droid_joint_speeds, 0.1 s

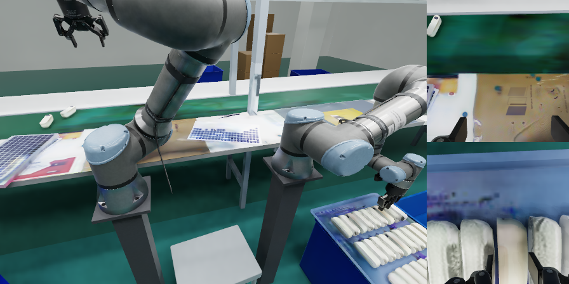R joints -172 -162 -96 -12 90 -84, -47 -902 -340, 0 0 -100, 3 -100 0, 41. L joints -44 -53 -111 -85 71 42, 371 373 419, 46 2 -89, 1 -100 -2, 88. Camera -525 142 511, 82 -21 -53, -25 -97 0

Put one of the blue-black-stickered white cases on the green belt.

[0.00, -0.07, 0.04, 0.02, 0.00, 0.00, 0.53, 0.00, 0.00, 0.00, 0.00, 0.00, 0.00, 0.00]
